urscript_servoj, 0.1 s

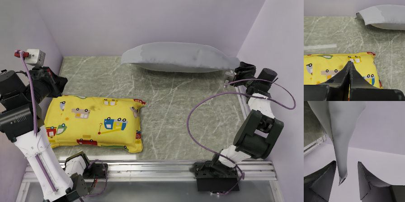R joints -29 88 57 8 -45 -101, 446 -442 245, 91 31 -27, 29 -1 96, 39. L joints 27 54 90 -58 39 5, 233 308 428, 93 -23 -30, -18 -97 17, 0. Camera -175 6 965, 51 -1 -86, -1 -100 1
servoj([-0.5093, 1.5347, 0.9960, 0.1455, -0.7934, -1.7586]) # right
rq_move(138) # right
servoj([0.4786, 0.9424, 1.5749, -1.0202, 0.6793, 0.0811]) # left
rq_move(255) # left

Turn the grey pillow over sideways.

servoj([-0.4710, 1.4512, 1.1350, -0.0566, -0.7739, -1.7505]) # right
rq_move(255) # right
